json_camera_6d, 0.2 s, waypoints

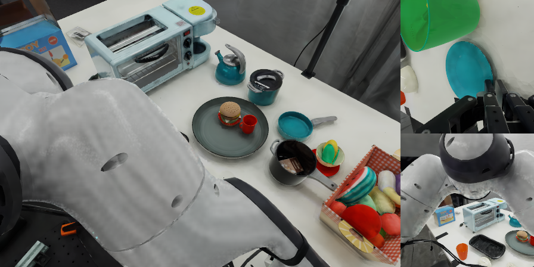R 34 308 606, -35 -9 93, 34 92 21, 9. Camera 688, 0 -59 -81
{"arm": {"position": [0.034, 0.308, 0.606], "rotation": [0.874, -0.392, 0.288, 0.341, 0.916, 0.212], "gripper": 0.009}}

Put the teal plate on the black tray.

{"arm": {"position": [0.030, 0.305, 0.614], "rotation": [0.872, -0.394, 0.290, 0.344, 0.915, 0.209], "gripper": 0.010}}
